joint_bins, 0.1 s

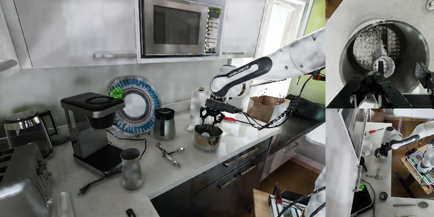R joints -30 -6 -9 -128 9 133 36, 443 -329 148, 20 -1 -98, 97 15 20, 53. Camera 324 530 562, 40 -84 -36, -90 -43 1

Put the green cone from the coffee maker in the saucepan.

128 124 129 129 127 123 130 254
